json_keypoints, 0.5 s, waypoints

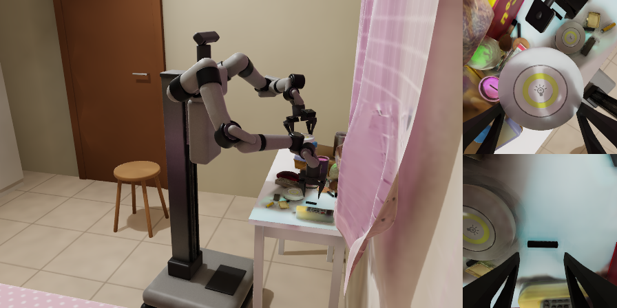R 526 -62 42, 0 3 -100, 100 2 0, 54. L 433 129 228, 21 -25 -95, -76 -65 0, 86. Base. Camera 733 -1479 728, -34 87 -34, 93 37 0
{"right": {"points": [525.8, -66.4, 162.1, 488.8, -63.0, 42.1, 563.0, -61.8, 42.3]}, "left": {"points": [407.8, 158.2, 341.2, 392.9, 94.4, 227.5, 473.9, 163.1, 227.9]}, "base": [0.0, 0.0, 0.000]}

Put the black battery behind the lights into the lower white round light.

{"right": {"points": [529.1, -72.6, 143.3, 490.8, -67.9, 23.5, 566.7, -69.5, 23.2]}, "left": {"points": [407.9, 158.3, 341.1, 398.9, 99.6, 227.5, 467.7, 157.9, 227.8]}}
